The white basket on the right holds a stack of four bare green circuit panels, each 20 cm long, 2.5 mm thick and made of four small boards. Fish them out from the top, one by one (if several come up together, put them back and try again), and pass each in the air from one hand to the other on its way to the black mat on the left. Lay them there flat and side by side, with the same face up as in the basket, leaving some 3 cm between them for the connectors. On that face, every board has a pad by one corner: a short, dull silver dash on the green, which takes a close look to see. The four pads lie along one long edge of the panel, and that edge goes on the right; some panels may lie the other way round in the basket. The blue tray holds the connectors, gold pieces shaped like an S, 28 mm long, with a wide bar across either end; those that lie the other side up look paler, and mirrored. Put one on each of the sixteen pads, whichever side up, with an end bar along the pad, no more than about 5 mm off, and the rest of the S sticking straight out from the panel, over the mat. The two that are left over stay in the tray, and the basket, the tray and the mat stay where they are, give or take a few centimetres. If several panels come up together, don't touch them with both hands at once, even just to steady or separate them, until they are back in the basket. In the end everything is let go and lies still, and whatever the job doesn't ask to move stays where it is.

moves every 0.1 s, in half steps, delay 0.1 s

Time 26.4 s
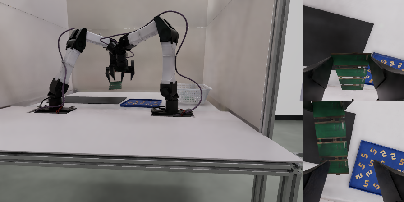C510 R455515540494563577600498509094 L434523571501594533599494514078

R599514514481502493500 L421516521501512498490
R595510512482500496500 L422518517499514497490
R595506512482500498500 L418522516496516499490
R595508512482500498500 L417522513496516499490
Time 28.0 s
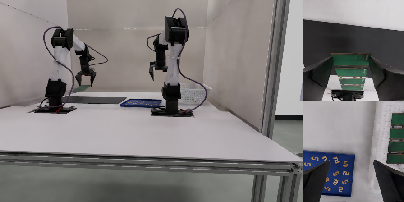C510 R516517553506578563600499492094 L377531581502597525600498501078

R580510503489490502500 L421546514489516500490
R578508506489490502500 L422544517492516499490
R579506511488490504500 L424548518492516499490
R579502515490492505500 L425554514490516499490
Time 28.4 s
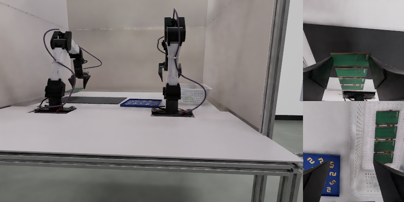C510 R531519554507580559599498490094 L363536584501598522600499497078

R579498517492492506500 L437558512491516497490
R579500515492492506500 L450558510491514497490
R578502515492492506500 L459556509492512497490
R579506515492492506500 L478550509495510496490
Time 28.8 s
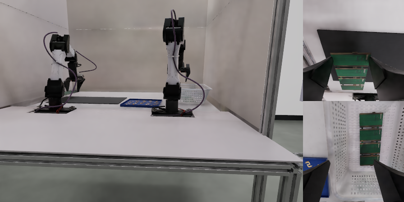C510 R545519556508583556599498488094 L352542585501598518600500493078

R580512513492492506500 L489548507498508495490
R568514511492492506500 L498544506499506496490
R544530507494492506500 L502540505499506496490
R521538505494492504500 L504542499498504495490
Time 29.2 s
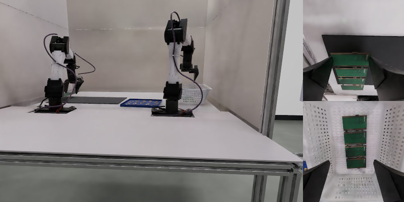C510 R559521558508585552599498487094 L349545587501598518600500491078

R508542507496494505500 L506544494494504494490
R506544506498496506500 L508544490492502493490
R507544505498496506500 L508544488491502495490
R505540504498498506500 L507542487491502495490
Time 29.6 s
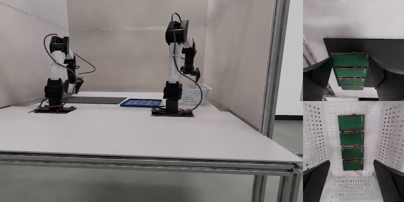C510 R561526558508586550599498488094 L349545588501598519599501490078

R504534506500496506500 L507538487493502495490
R501532504500498506500 L507538487493502495490
R499532504500498506500 L507538486491502495490
R499532502500498506500 L507534486491502495490
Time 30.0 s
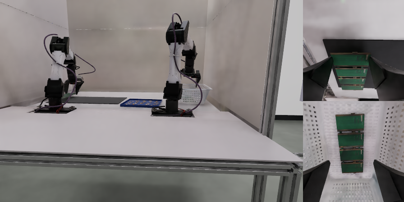C510 R562529558508586550599498488094 L349547588502598519599500490078

R499530504500498506500 L505524491495500496490
R499524504500498506500 L504510495
R499520502500498506500
R497516501500498506500 L499494504
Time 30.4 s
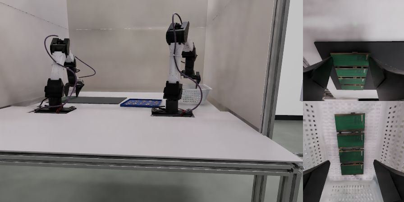C510 R562532558508586550599498488094 L350551586504599515599498489078

R498514499498498506500 L499494502
R496514499498498506500 L499494502
R496514499498498506500 L499494502
R496512499498498506500 L499494502
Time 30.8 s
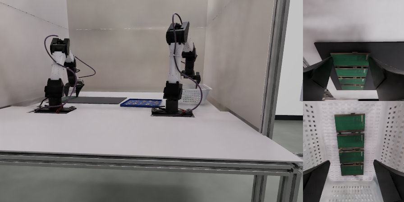C510 R562532559507586550599498488094 L350551586504599516599498489078

R498510499 L499494502
R498506499 L499494502
L499494502
L499494502
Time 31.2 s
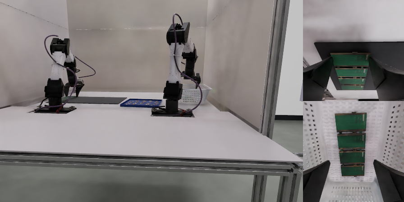C510 R562534559505587550599501489094 L350551586504599516599498489078

L499494502
L499494502
L499494502
L499494502
L499494502
L499494502
L499494502
L499494502
L499494504
L499496504
L499496504
hold
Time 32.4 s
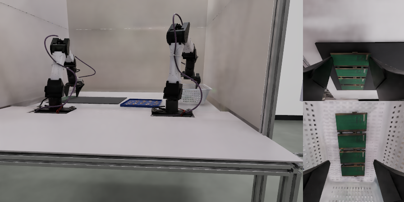C510 R562534559505587550599501489094 L350551587504599516599498489078

hold
hold
R498512493507500498500 L500498500500500500517
R499526485513500498500 L500498500500500500517
R497546473522500497500 L500498500500500500516
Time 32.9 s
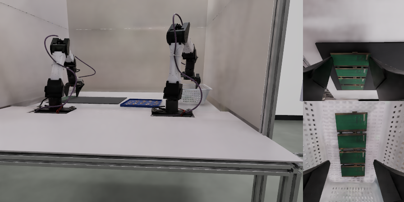C510 R561536557504587549599501489094 L350551587504599516599498489085

R500544475536498496500
R508518496539498492500
R512506515537496492500 L501490498
R514496533533496490500 L500482500
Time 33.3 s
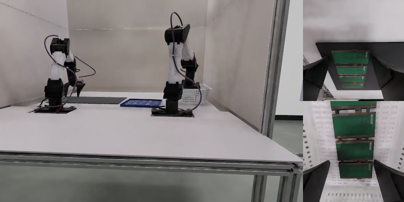C510 R559548548504584554599503488094 L350551587504599516599498489094

R512500527525496494500 L503462491504500499500
R508498520518498496500 L509444482511500500500
R509488522514498496500 L520434461522500497500
R505490517510498497500 L531438441527500495500
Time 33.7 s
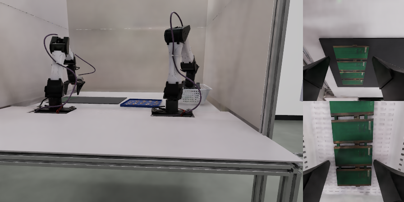C510 R560550550505579561599502489094 L350545586503598519599499489094

R504490512507498498500 L533460444525502494500
R503492510506498500500 L530474462528502493500
R501494509 L527488478525502494500
R502494507 L528498476522500493500
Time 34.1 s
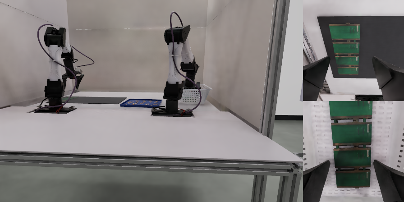C510 R561549551506578563599501489094 L354534576504595532599500489094

R500496506 L523496483521500495500
R501498504 L521496488519502494500
L517502493515502495500
L517508495510502495500
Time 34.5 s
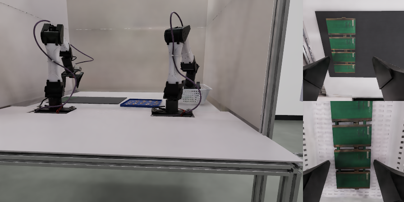C510 R561549552505576564599501490094 L356531572505591541599500489094

L517512495508502496500
L518512491508502496500
L519508490510502495500
L516506491510502495500
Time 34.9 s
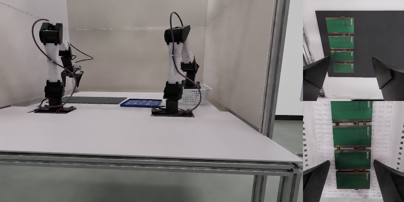C510 R561548552505576565600502490094 L357530570505589545599500490094

L514510496508502496500
L514514503503502497500
L511520504
L509524503
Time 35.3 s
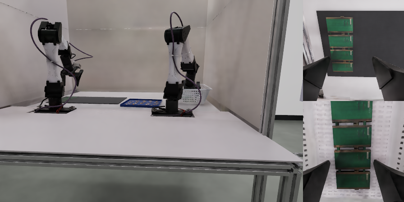C510 R561548552505576565600502490094 L357528569505587548599500490094

L508524503
L509524503
L508522503
L508518503
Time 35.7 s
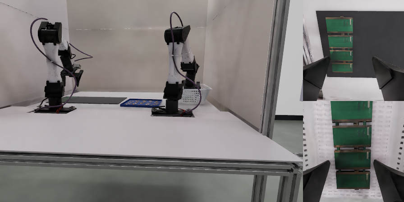C510 R561548552505576565600502490094 L358529569505587549600500490094

L508512503
L506510502
L504510499
L501506498
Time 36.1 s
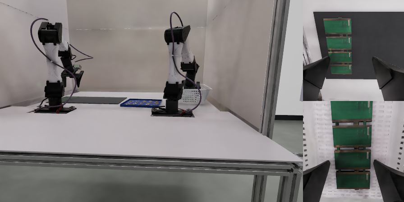C510 R561549552505576565600502490094 L358530569506587549599499489094

L499502497
hold
hold
R501500498500500500495
R501500498500500500495
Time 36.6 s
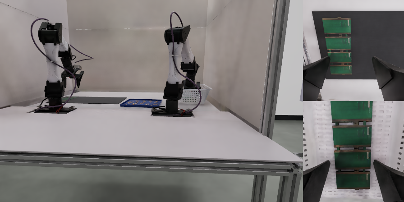C510 R561549552505576565600502490094 L359531569506587548599499489094

R501500498500500500490
R498500499500500500490
R498500499500500500490
R498500499500500500490
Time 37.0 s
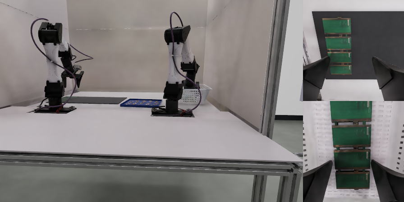C510 R561549552505576564599502490082 L359531569506587548599499489094

R498500499500500500490
R498500499500500500490
R498500499500500500495
R498500499500500500495
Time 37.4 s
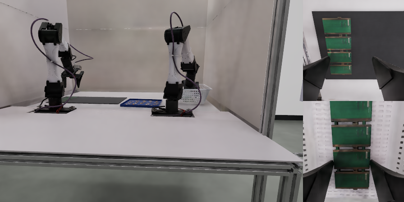C510 R561549552505576564599502490078 L359531569507588548599499489094

R498488499500500500495
R500476500500500500505
R500452500
R498428499
R501418503
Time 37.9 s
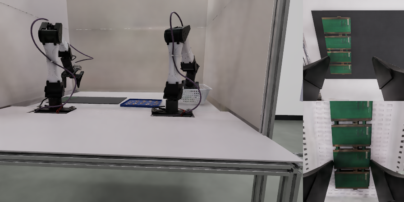C510 R560548551505577564599502490078 L359531569507588548599498489094

R504418508
R502442505
R500466500
R499474502
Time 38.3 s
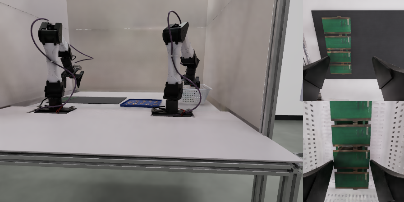C510 R561540552505577564599502490078 L359531569507588548599498489094

R502474505
R506472508
R505470510506500496500
R507472511506500496500
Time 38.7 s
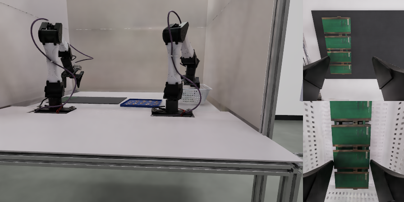C510 R560540551504578563599503490078 L359531569507588548599498489094

R505476510
R502488505
hold
R499506497
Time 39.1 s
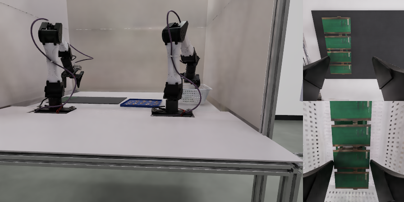C510 R561536552506576565599501490078 L359531569507588548599498489094

R498504499
R498504499
R500504500
R501504498
R501504498
R501504498
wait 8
R496486499 L517496500
R492468499 L534492499500498500500
R486438497500498500500 L562484499498496499500
R483408500504498499500 L580478496496492499500
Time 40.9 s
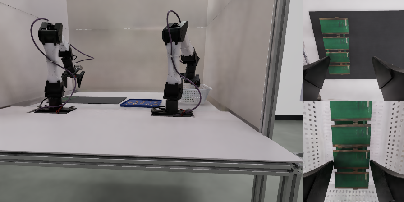C510 R561536551505577563599502490078 L362531569508588547599498488094

R482392504507496498500 L581472493496488499500
R465408498506496500500 L577468491497484501500
R448432490 L575468491497480501500
R434450483499496504500 L576468489497480503500
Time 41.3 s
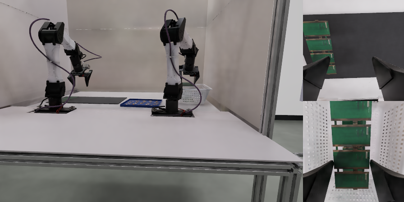C510 R558522553506574567600499492078 L376528569509589545599496487094

R452464487 L549476492497482501500
R447470488 L548480491497482503500
R436478488504502501500 L550484490495480502500
R418484486504502499500 L567482492494480504500
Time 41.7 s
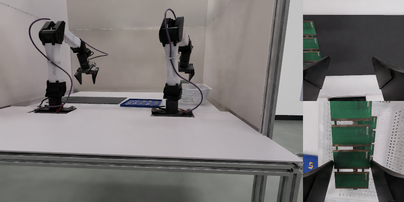C510 R549518551503574567600500496079 L387524569509589545599495491094

R433492485 L553490493494484504500
R440500485501504503500 L551498493490484503500
R441504486501506503500 L548502491490482505500
R423508483501504503500 L564494493490482505500
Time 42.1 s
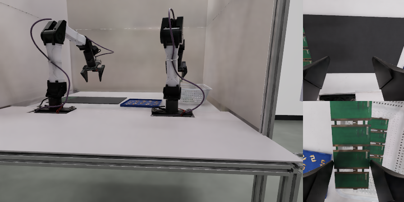C510 R537516549501573569600499500079 L399520568509589545600494494094

R437502486 L553498493492486506500
R442496490506506500500 L552498491492484506500
R443498493506510500500 L548498491491482507500
R427502489504508499500 L562494492491480507500
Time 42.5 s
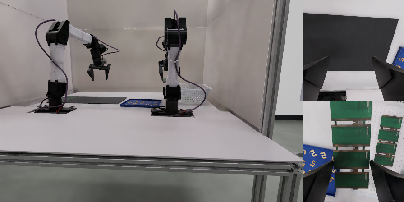C510 R525517547498572569600500503079 L410518568508590543600492496094

R444498495506506500500 L549498492494486506500
R450494497506510500500 L548500489493484508500
R448496497506512500500 L546500491493482508500
R430496494509508499500 L563492497493482508500
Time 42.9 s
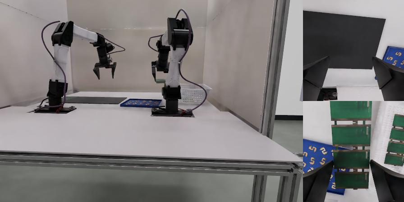C510 R514517545497572570600499506079 L421515567508591541600491500094

R444498495506506500500 L549500494493486508500
R450498497506510500500 L544504490492486510500
R449500499506512500500 L540504489492484512500
R430500499509510499500 L555496494494484511500
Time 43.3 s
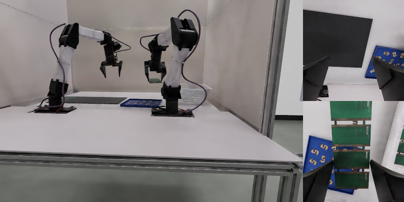C510 R503516543495570571600498508079 L432512567508592539600490503094

R442500501506508500500 L543502492494486511500
R446494509508512501500 L526508488493488513500
R443488512512512502500 L506512489493488513500
R421484512512510502500 L508508496496488511500
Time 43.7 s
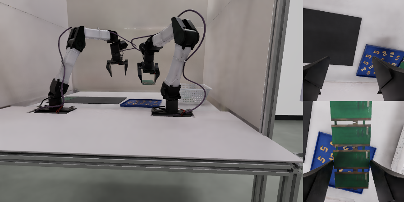C510 R492519540495571570599497511079 L442510567507592538599490506094

R436482513512508502500 L503510499498490512500
R438482518514510503500 L497514497498492512500
R438486520514512503500 L489516494498494512500
R419488520514510503500 L485516499498494512500
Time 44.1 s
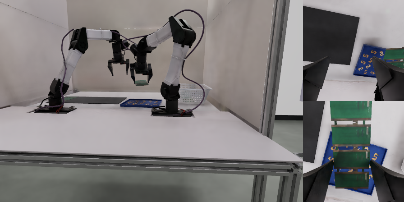C510 R481520539494570571599496512079 L444509567506593537599490508094

R432486518513508505500 L487514502498494512500
R433488521513508505500 L487514502500494511500
R433488521513510505500 L489514502500496511500
R415488523513508505500 L492510499500498506500
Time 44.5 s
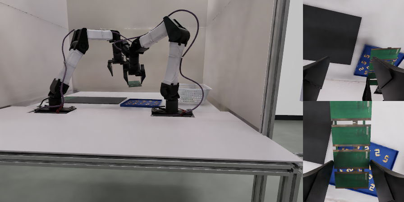C510 R470521539494569572599495514079 L443510567503593537599493510094

R430490518513506505500 L494510498
R439490517513506505500 L497508497
R447488517513508505500 L499508497
R442486520513508505500 L499508496
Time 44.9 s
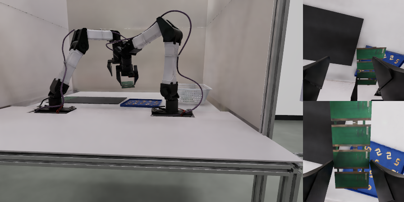C510 R460523539492567574599495515079 L442510567501593538599494511094

R443490518512506502500 L499508496
R454490516510506501500 L501506498
R469488517510508501500
R473486516509508503500 L504496501
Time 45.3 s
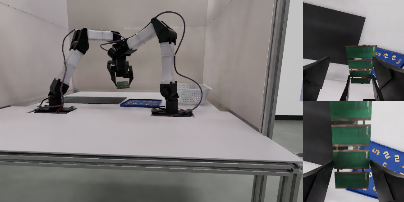C510 R452523540491566575599495516079 L442512566500593536599496511094

R478488514509508503500 L504496501
R478488514508506501500 L504496501
R476490513508506501500 L504496501
R476490515508506501500 L504496501
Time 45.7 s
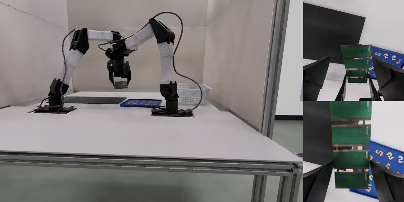C510 R449523540491565575599495516079 L442512566500593536599496511094

R478490514508506501500 L504496501
R485490512508506501500 L504496501
R492488512508506501500 L504496501
R493488513508508501500 L504496501
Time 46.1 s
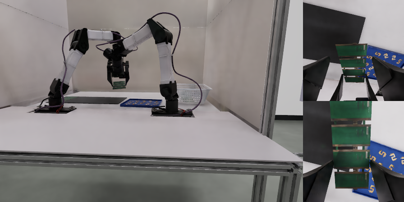C510 R446524540491565575599495516079 L442512566500593536599496511094

R495488513508508501500 L503496503
R495488513508508501500 L503496503
R496488511506506500500 L501496503
R497490509506506500500 L501496503
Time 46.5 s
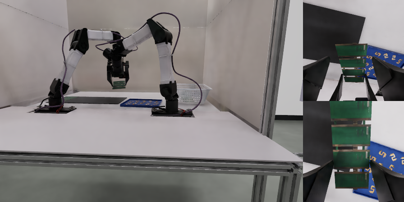C510 R446523540492564576599495515079 L442511566500593536599496511094

R500494506
hold
hold
hold
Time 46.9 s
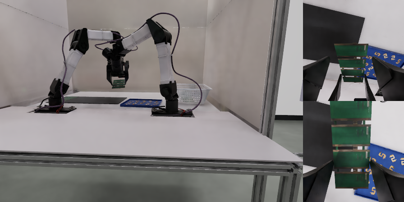C510 R445522542493562578599495513079 L442511567500593537599495511094

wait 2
L500502500
L497504501
L497512501499498496500
L496520501498498495500
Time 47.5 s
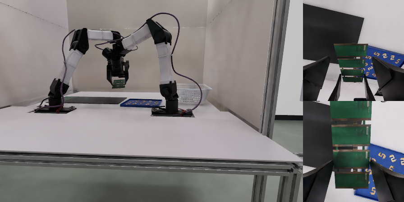C510 R445522542494562578599495512079 L443511567501593537599494511094

L494528500
L494522500
L493510502
L491508501
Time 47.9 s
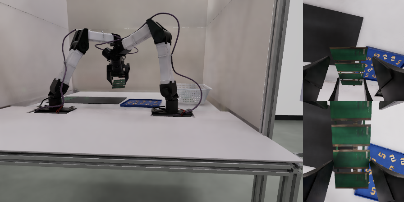C510 R445522542494562578599495512079 L444516567502594535599494510094

L489508500
L487508500
L487504500
L487500500
